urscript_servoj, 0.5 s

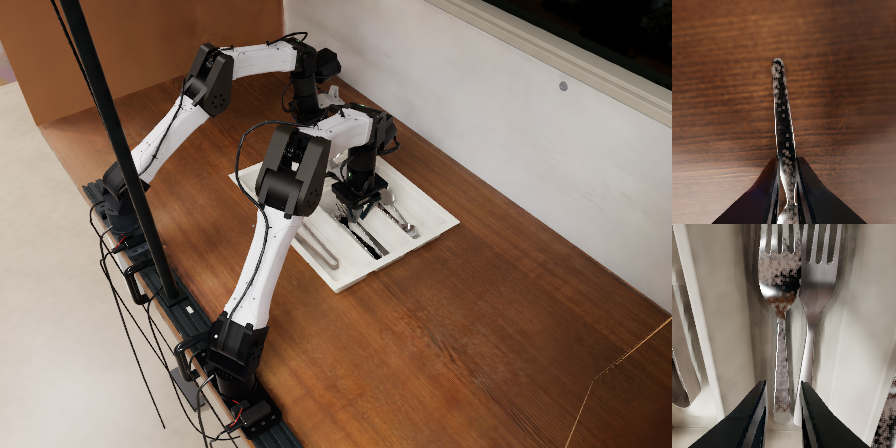R joints 25 131 114 -73 -1 -66, 405 -64 65, -3 1 -100, 100 -1 -3, 20. L joints 4 150 138 -71 1 11, 527 291 15, 9 -2 -100, -10 -99 1, 11. Camera -195 -834 987, 41 59 -70, 81 -59 -1
servoj([0.4291, 2.2950, 1.9862, -1.2704, -0.0173, -1.1450]) # right
rq_move(200) # right
servoj([0.0662, 2.6094, 2.4047, -1.2320, 0.0194, 0.1866]) # left
rq_move(225) # left

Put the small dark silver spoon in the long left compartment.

servoj([0.3664, 2.2192, 2.0896, -1.4281, -0.0183, -1.0435]) # right
servoj([0.0291, 2.3552, 2.3172, -1.3373, 0.0110, 0.1479]) # left
rq_move(237) # left
